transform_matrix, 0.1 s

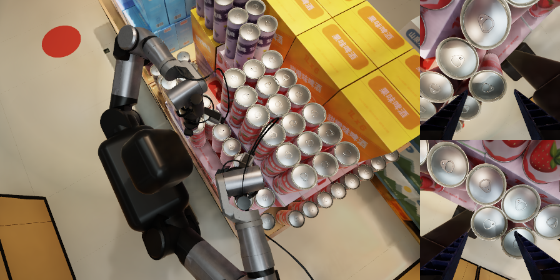R 262 -162 255, 17 10 -98, 50 -87 0, 88. L 246 127 244, 5 -6 -100, -72 -70 1, 90. Camera 132 -195 1145, 14 25 -96, 87 -50 0
right matrix: 0.847 0.502 0.173 0.262 0.492 -0.865 0.099 -0.162 0.200 0.001 -0.980 0.255; gripper: 0.088
left matrix: 0.696 -0.716 0.047 0.246 -0.714 -0.698 -0.056 0.127 0.073 0.006 -0.997 0.244; gripper: 0.090

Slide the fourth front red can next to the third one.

right matrix: 0.849 0.501 0.168 0.262 0.492 -0.865 0.093 -0.159 0.192 0.003 -0.981 0.255; gripper: 0.087
left matrix: 0.694 -0.718 0.050 0.246 -0.716 -0.696 -0.056 0.127 0.075 0.003 -0.997 0.248; gripper: 0.091
